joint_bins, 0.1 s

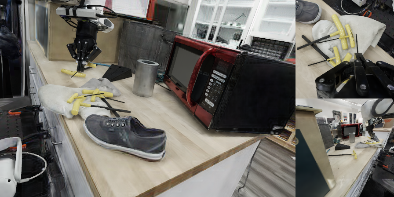R joints 2 -17 5 -149 -18 113 -24, 338 -27 119, -25 -35 -90, -65 75 -12, 4. Camera 133 -659 304, 61 70 -38, 79 -59 19

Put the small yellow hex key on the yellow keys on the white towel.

128 133 128 128 122 123 124 0
